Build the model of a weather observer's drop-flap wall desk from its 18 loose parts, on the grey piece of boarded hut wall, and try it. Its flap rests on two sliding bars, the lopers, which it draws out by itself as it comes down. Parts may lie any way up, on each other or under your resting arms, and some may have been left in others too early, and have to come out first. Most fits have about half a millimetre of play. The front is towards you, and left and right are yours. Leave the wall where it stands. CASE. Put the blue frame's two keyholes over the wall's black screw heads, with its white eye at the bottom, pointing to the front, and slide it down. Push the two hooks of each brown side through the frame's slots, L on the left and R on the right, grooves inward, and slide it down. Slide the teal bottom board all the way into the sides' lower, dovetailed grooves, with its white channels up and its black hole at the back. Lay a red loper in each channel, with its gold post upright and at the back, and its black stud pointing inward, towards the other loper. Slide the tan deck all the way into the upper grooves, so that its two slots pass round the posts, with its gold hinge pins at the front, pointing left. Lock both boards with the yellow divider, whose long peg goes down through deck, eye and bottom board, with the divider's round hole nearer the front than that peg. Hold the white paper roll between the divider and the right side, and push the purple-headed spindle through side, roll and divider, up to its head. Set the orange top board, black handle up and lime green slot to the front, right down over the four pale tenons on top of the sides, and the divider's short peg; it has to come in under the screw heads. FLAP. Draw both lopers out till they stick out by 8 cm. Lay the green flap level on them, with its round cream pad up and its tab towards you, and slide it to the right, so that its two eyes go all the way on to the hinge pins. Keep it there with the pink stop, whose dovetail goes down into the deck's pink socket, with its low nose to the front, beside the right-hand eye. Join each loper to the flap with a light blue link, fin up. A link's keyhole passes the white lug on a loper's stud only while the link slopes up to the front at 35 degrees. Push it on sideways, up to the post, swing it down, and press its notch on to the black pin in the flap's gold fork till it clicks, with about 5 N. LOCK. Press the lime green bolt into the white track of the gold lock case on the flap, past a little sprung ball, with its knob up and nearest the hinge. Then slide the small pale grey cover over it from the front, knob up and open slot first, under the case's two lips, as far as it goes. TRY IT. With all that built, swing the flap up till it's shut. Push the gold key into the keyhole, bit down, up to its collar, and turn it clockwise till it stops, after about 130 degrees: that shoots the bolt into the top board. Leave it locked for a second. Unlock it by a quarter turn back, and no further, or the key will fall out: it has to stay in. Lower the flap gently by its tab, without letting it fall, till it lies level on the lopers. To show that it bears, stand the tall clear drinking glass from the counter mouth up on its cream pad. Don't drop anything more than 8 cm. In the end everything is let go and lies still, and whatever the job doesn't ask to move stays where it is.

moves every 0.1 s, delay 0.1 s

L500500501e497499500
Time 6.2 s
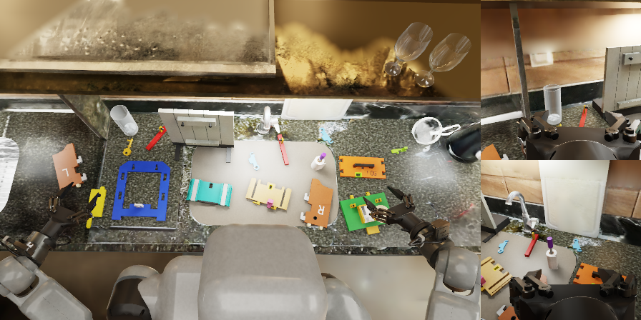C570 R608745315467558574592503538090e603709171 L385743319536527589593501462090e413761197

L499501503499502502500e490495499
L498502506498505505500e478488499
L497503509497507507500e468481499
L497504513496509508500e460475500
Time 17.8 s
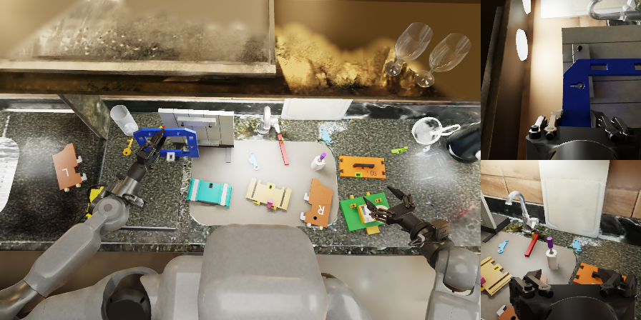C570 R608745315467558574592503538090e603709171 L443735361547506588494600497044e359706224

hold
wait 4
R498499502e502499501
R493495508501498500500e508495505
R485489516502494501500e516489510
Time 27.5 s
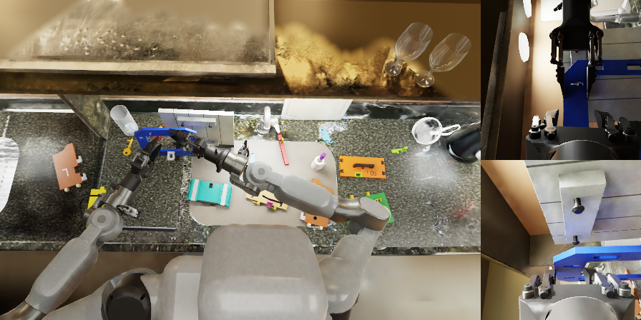C570 R447736361412495547493600497044e599745289 L439735353547505588494600498059e364711210

L497500495
L498500495
L498499495
L498499495
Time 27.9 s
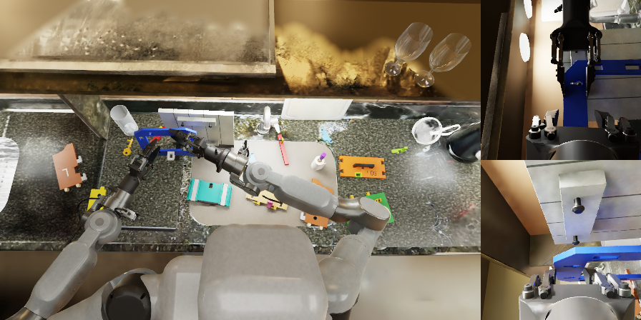C570 R447736361412495547493600497044e599745289 L438735352547505588494600498059e366711207

L499500497
hold
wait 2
R506500499
R512500498500501499490
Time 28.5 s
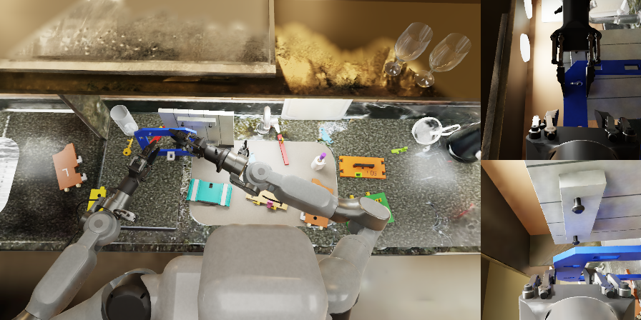C570 R447735361412495547493600497044e599745289 L438735351547505588494600498059e366711205

R517502499500501498490
R518503500500501498490
R518503500500501498490
R517502499500501498490
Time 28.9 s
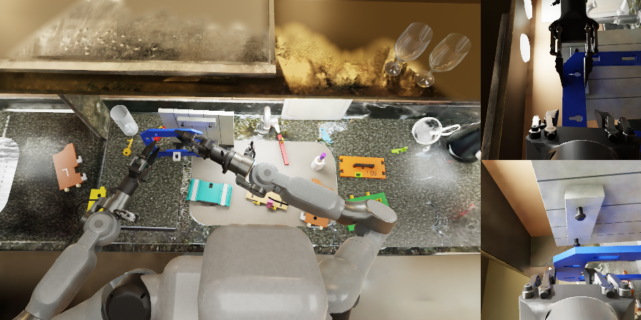C570 R452735360412496548494600498044e604743287 L438735351547505588493600498059e366711205

R517502500500501498490
R516502500500501498490
R516503501500502498490
R516503501e508501488
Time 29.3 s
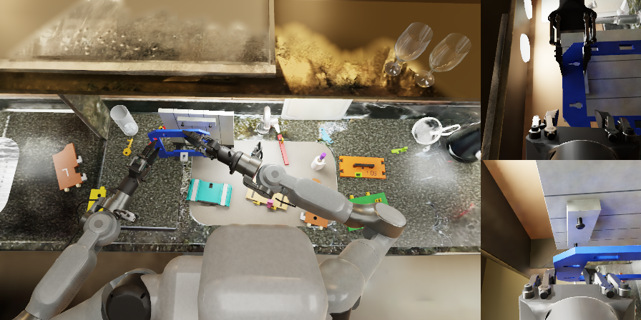C570 R458735360413498549496600498044e608741284 L438735351547505588493600498059e366711205

R515503502501502499490e507502488
R514503503501503499490
R512503502
R511502502500502499490
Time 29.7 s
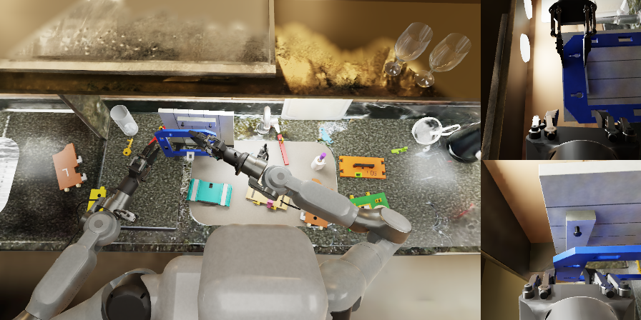C570 R463736360414498551497600499044e611741280 L438735351547505588493600498059e366711205

R510502502
R509502501
R508502502500502499490
R508502502
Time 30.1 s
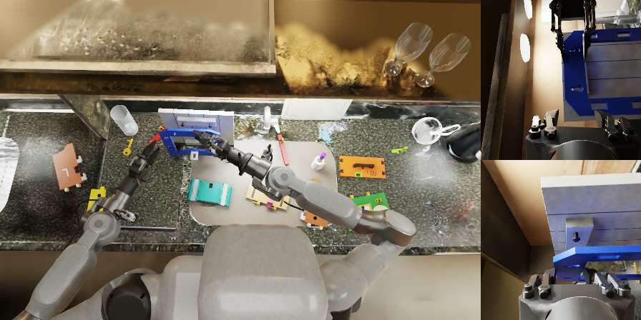C570 R466736361415499553498600499044e613739278 L438735351547505588493600498059e366711205

R507501500
R507502501
R506501501501501500490e502503494
R506501501e501503493
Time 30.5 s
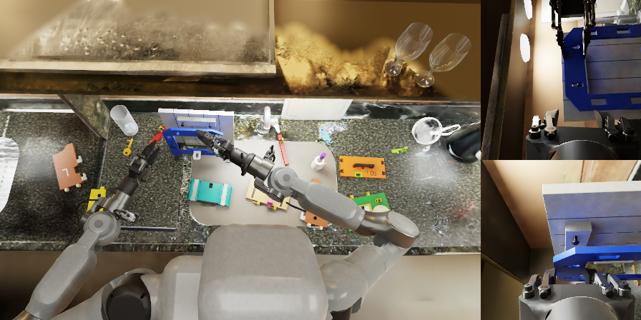C570 R468736361416499554498600500044e614739277 L438735351547505588493600498059e366711205

R506502501
R505501501500501499490
R504501503
R502501504
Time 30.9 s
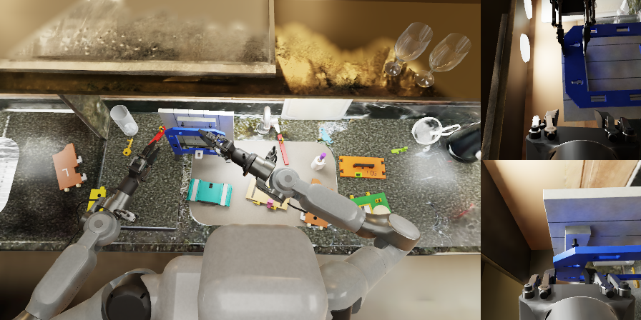C570 R470737361416499555498600500044e615739275 L438735351547505588493600498059e366711205

R502502506
R502501507
R502500506
R501500504
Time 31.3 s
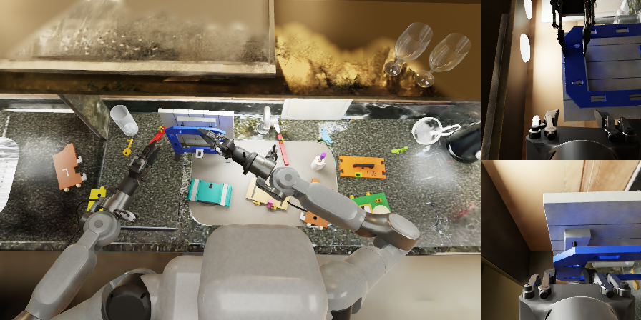C570 R470737362416499555499600500044e615739276 L438735351547505588493600498059e366711205

R501501503
R501501502
R501501502
R501501502
R501501502
hold
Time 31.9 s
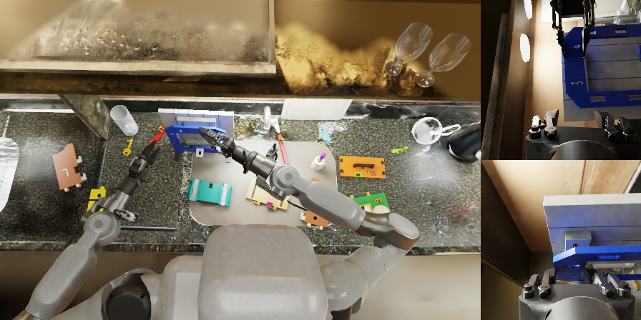C570 R470737363416499555499600500044e615739276 L438735351547505588493600498059e366711205

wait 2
R500501502
R501501504
R501500504
R501499504
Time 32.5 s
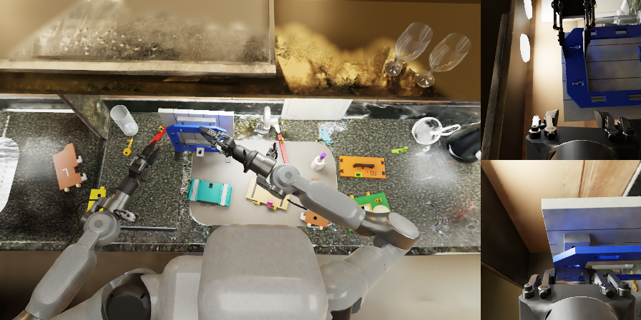C570 R471737364416499555499600500044e614739276 L438735351547505588493600498059e366711205

R500500504
R500500504
R500500503
R501500502
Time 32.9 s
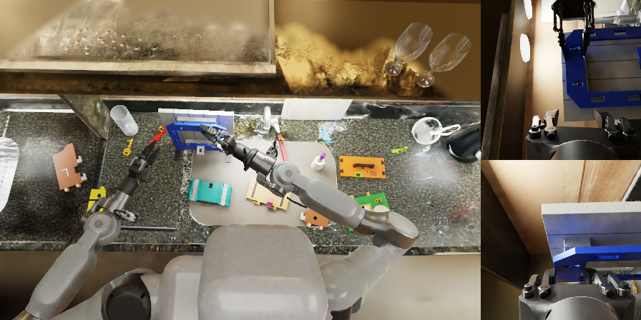C570 R471737366416499555499600500044e614739277 L438735351547505588493600498059e366711205

R501500502
R501499502
R500499503e497505498
R500500502e497506498
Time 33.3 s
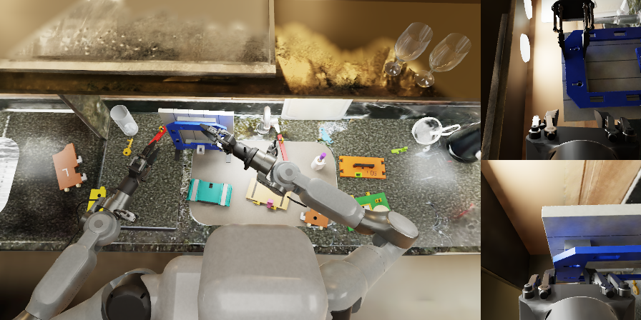C570 R471737367416499555499600500044e614739277 L438735351547505588493600498059e366711205

R500501502
R501501502
R501501504
R501501504
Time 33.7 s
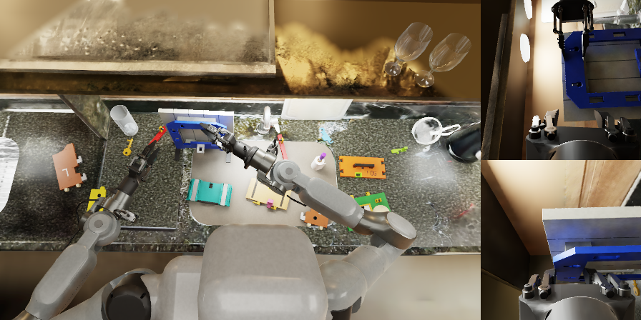C570 R471737367416499555499600500044e613741277 L438735351547505588493600498059e366711205

R501500504
R501500504
R501500503
R501500502
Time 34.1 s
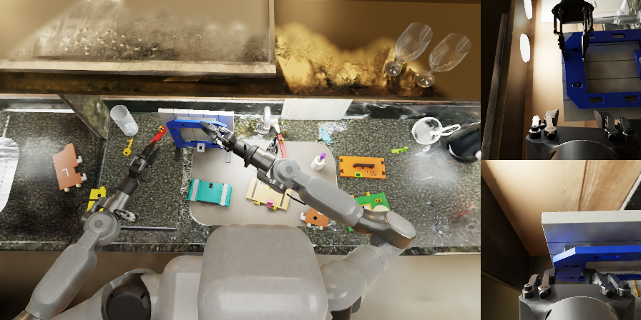C570 R471737368416499555499600500044e613741277 L438735351547505588493600498059e366711205

R501500502
R501500503
R501500503
Re498505498
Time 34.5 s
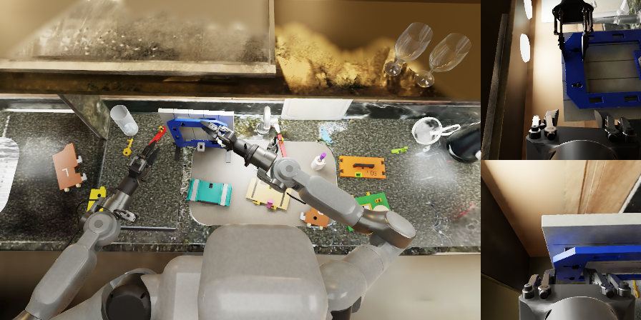C570 R471737369416499555499600500044e613741277 L438735351547505588493600498059e366711205

Re498505497
hold
hold
hold
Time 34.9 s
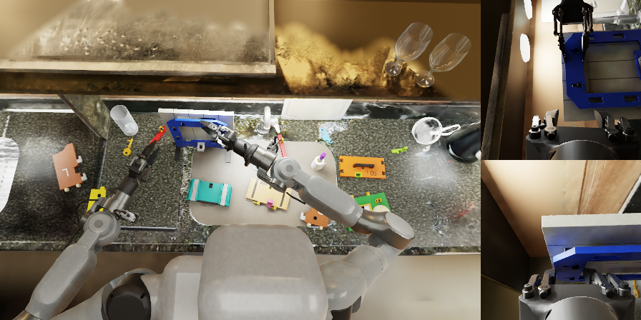C570 R471737369416499555499600500044e612742277 L438735351547505588493600498059e366711205

hold
R499501500
R498503499
R499503499
R500503499
R500503499
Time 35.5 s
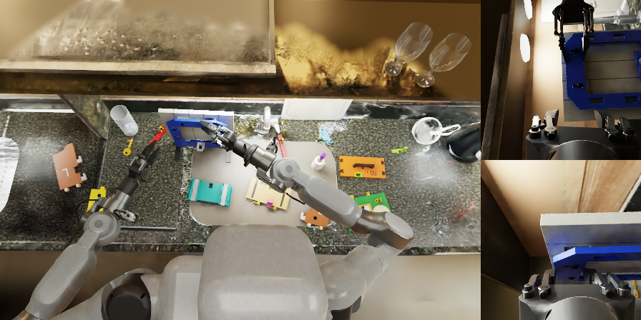C570 R471737369416499555499600500044e612742277 L438735351547505588493600498059e366711205

R500503500
R500503500
R500505500
R501506500
R501507500
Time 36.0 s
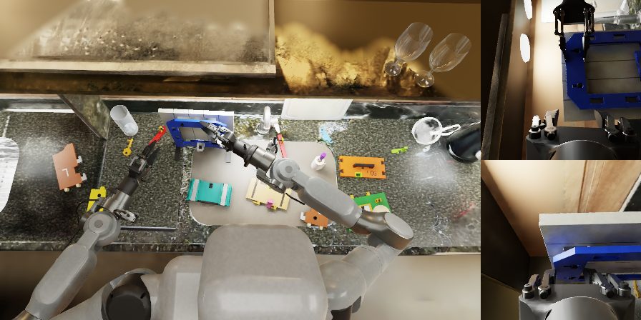C570 R471738369416498555498600501044e612742277 L438735351547505588493600498059e366711205

R500508500
R500509500
R500510500
R500511499
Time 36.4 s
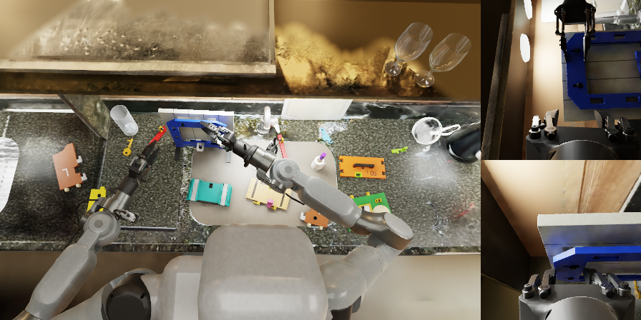C570 R471738369416497555498600501044e612743276 L438735351547505588493600498059e366711205

R500511499
R500509499
R500506499
R500505499
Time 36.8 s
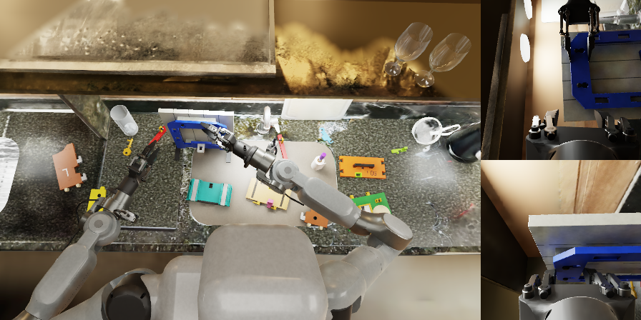C570 R471740369416498555498600501044e611743276 L438735351547505588493600498059e366711205

R500505499
R500505499
R500505499
R500504499
R500504499
R500504499
R500504499
R500502500
R500500500
R500501500500500500514
R500501500500500500509
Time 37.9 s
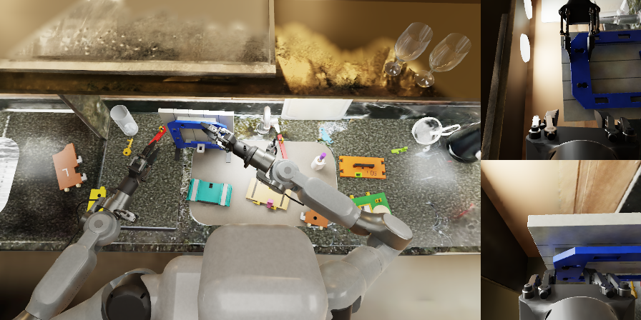C570 R471741369416498555498600501045e611743276 L438735351547505588493600498059e366711205

R500500500500500500506
R500497500
R500497500
R500497500
R505498496
R510498493
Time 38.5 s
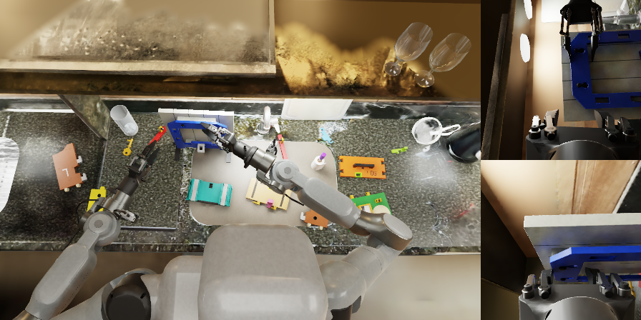C570 R471741369416499555499600500052e612743275 L438735351547505588493600498059e366711205

R508499495
R509499495
R511499492
R513499491
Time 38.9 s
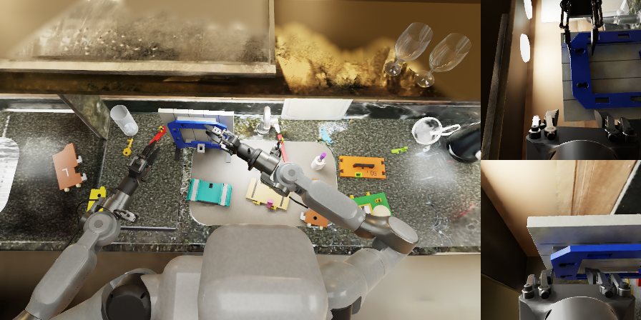C570 R475742367416499555499600501052e615741273 L438735351547505588493600498059e366711205

R512498492
R511498493
R508498495
R503482486
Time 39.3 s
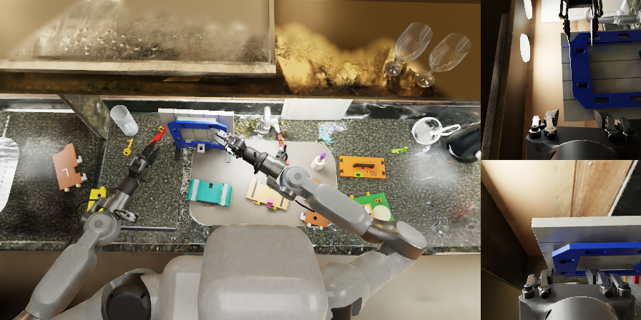C570 R479742364416499555499600500052e619738269 L438735351547505588493600498059e366711205

R500465476
R499472481
R500489493
hold
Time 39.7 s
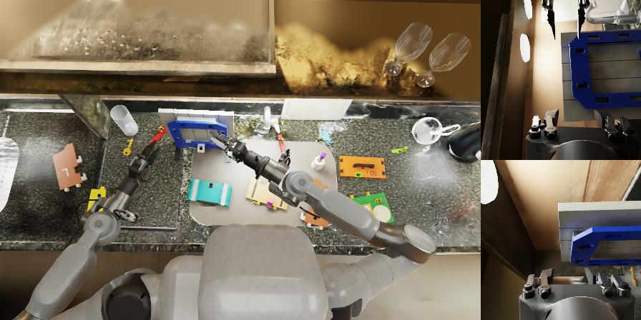C570 R479733358416498555498600501052e621735267 L438735351547505588493600498059e366711205

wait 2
R501499500e500500500
R502498500502500500500e501499499
R503496501504501499500e502498498
R504496501506501497500e502498498
R506494500508501497500e503496497
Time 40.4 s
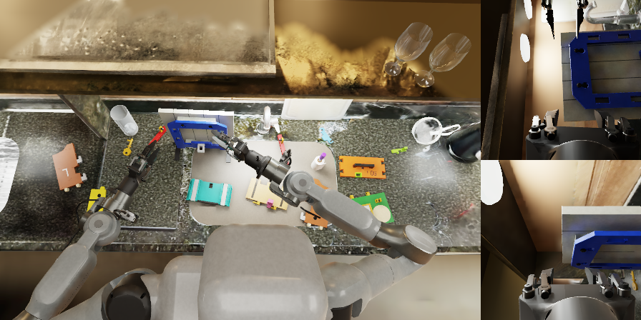C570 R481732358417498556500600505052e622734266 L438735351547505588493600498059e366711205

R508492500510501497500e504495495
R509492500511502495500e505494495
R509490499513502494500e506493494
R509487496515501494500e506492494
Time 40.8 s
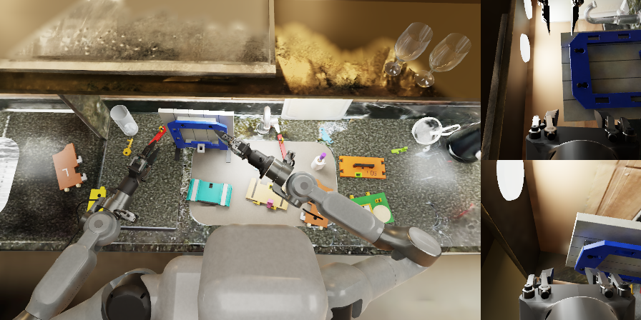C570 R484729358418494557507598520052e624732265 L438735351547505588493600498059e366711205

R509487495516501494500e507492493
R509487493517500493500e507491492
R508487490518500492500e507490492
R507487488520499491500e508489491
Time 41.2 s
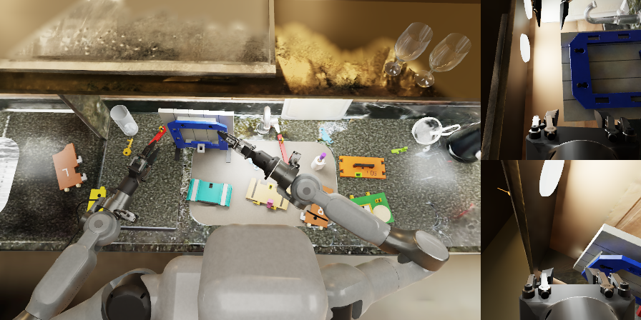C570 R487723356417488555516589544052e626729262 L438735351547505588493600498059e366711205

R505488484521498490500e508488491
R504490481521498489500e508487490
R502491477522497489500e508486490
R500494473523495488500e508485490
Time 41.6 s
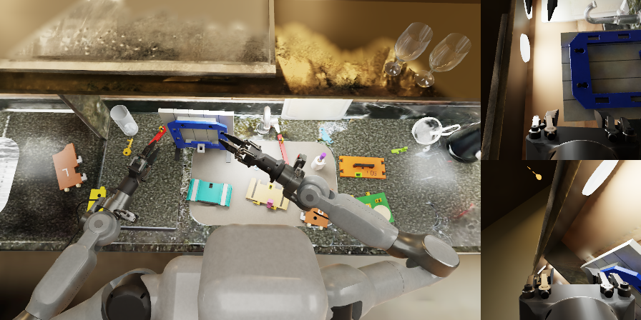C570 R489718349414484548526567570052e630724258 L438735351547505588493600498059e366711205

R499499471522494487500e508485489
R499503469523494486500e507484489
R499508466523493485500e507483488
R498514463522491484500e507482488
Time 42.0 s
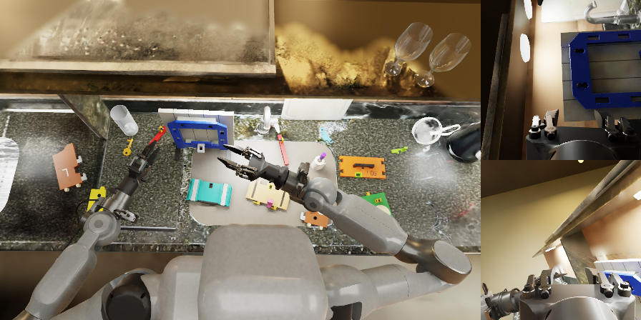C570 R488717336407487534528533590052e632718254 L438735351547505588493600498059e366711205

R499519462522490483500e506482489
R501524462522490482500e506482489
R504530463522489481500e505481488
R508536463521488480500e505481489
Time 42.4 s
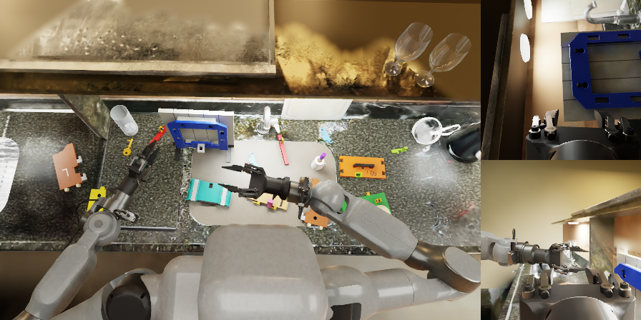C570 R487726320402502518517494598052e635711250 L438735351547505588493600498059e366711205

R512541466520488479500e504481489
R516544468518487479500e504481490
R521546471517487478500e503481491
R527548475517487477500e503480490
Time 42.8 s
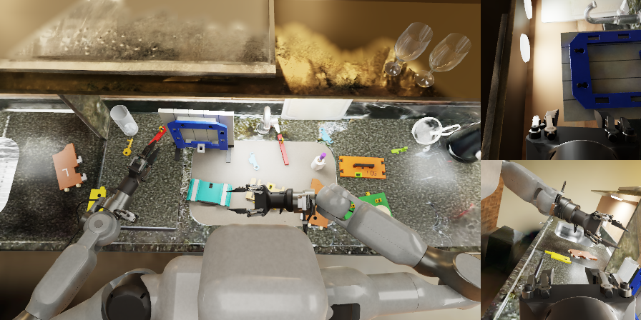C570 R493744305404529503492463593052e637704245 L438735351547505588493600498059e366711205

R532548478517487477500e502480490
R538548483516487477500e502481490
R543546486514487476500e501482491
R546543491513488476500e500482491
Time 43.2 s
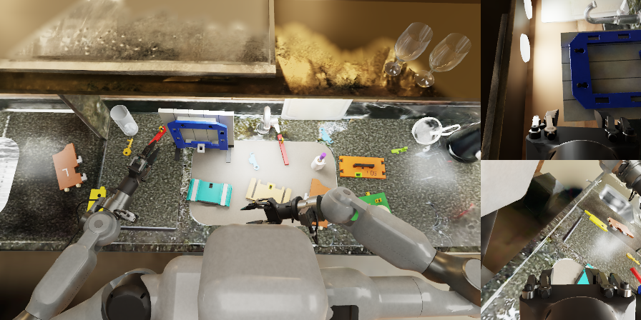C570 R507765297420560497460450577052e638696242 L438735351547505588493600498059e366711205

R549538495513489477500e500481491
R552534498512489477500e500480491
R554530500511490477500e499481492
R554524503510490478500e499483493
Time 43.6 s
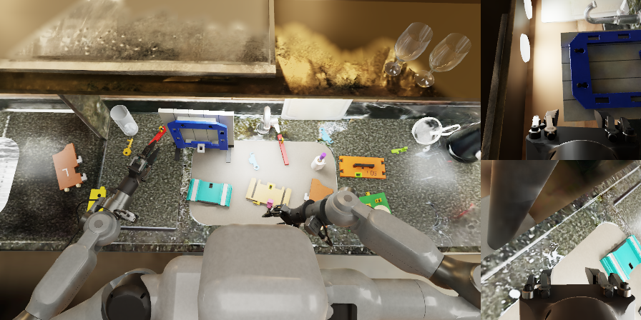C570 R528781296445584500431455558052e638689239 L438735351547505588493600498059e366711205

R554519506510491479500e499484493
R552514509510492480500e498485493
R550509509508492481500e498486495
R546505511507493482500e498487496
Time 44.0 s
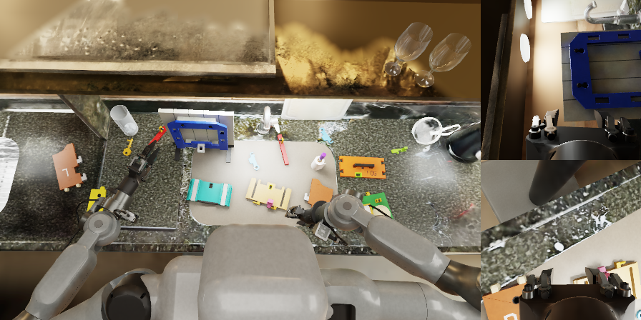C570 R550789299472596508413472541052e637683236 L438735351547505588493600498059e366711205

R543502512507494483500e498488496
R538499510507495485500e498489495
R534497509506495487500e498490494
R530496509505496489500e498491496
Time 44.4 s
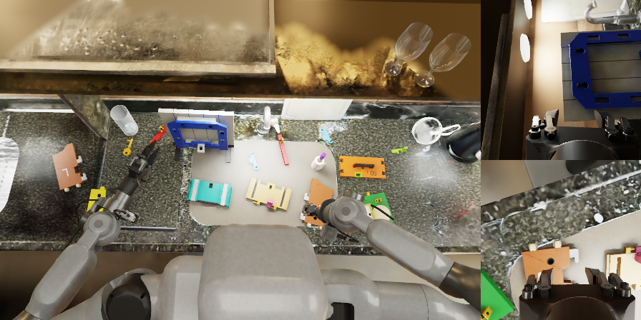C570 R567789305494598517406489531052e636679235 L438735351547505588493600498059e366711205

R525495508504497491500e499493497
R519496506503498492500e499495498
R514497505502498494500e499497500
R507498502501499497500e499498499
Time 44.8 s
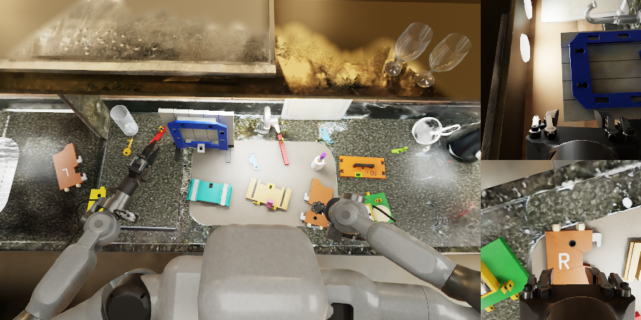C570 R576788308506597523404499526052e636676234 L438735351547505588493600498059e366711205

R504499501e500498499
hold
hold
hold
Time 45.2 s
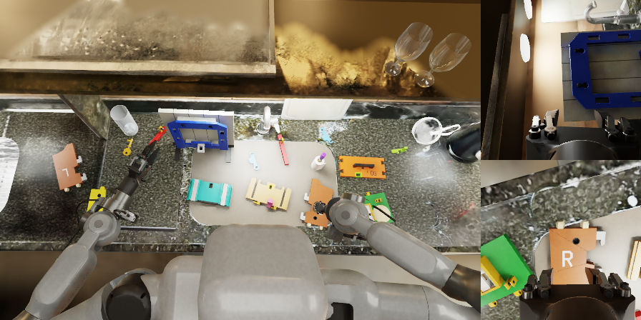C570 R578787308507597523403501526052e636676234 L438735351547505588493600498059e366711205

hold
R500500500500500500530
R500500500500500500530
R500500500500500500521
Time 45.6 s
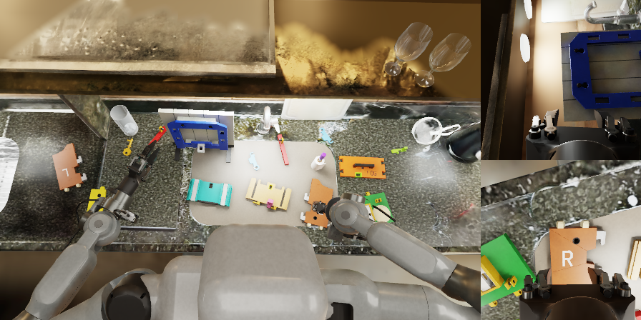C570 R578787308507597524403501526069e636676234 L438735351547505588493600498059e366711205

R500500500500500500506
hold
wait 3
R501506501
R501512502
